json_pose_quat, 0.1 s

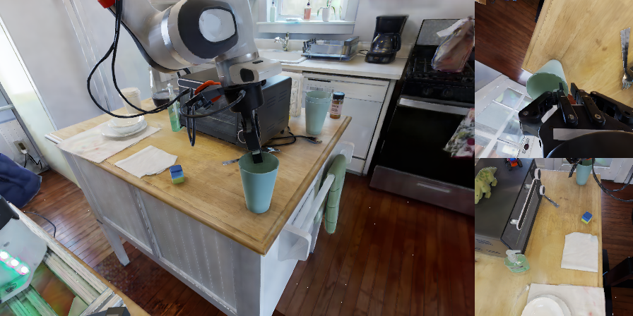R 429 -338 120, -2 -24 -97, 89 44 -13, 23. Camera 12 -551 413, 71 46 -54, 52 -85 -4
{"arm": {"position": [0.429, -0.338, 0.120], "rotation": [0.054, 0.516, 0.848, -0.109], "gripper": 0.023}}

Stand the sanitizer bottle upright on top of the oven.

{"arm": {"position": [0.427, -0.332, 0.144], "rotation": [0.057, 0.515, 0.848, -0.112], "gripper": 0.031}}
